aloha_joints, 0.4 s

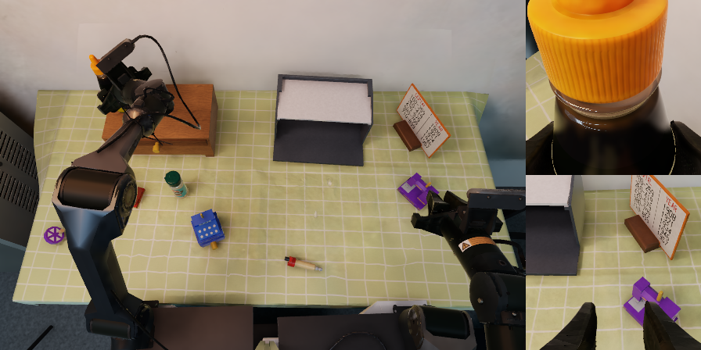R joints -9 31 -28 5 34 -5, 217 -301 243, 82 -2 -57, -4 -100 -1, 26. L joints -9 118 -87 70 51 -102, 514 394 182, 51 69 -52, 80 -60 -1, 55. Camera -13 19 861, 40 2 -91, 2 -100 -1
[-0.165, 2.064, -1.520, 1.214, 0.896, -1.780, 0.55, -0.149, 0.547, -0.492, 0.083, 0.597, -0.094, 0.26]

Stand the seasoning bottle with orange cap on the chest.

[-0.164, 2.051, -1.517, 1.226, 0.895, -1.788, 0.15, -0.149, 0.547, -0.492, 0.083, 0.597, -0.094, 0.25]
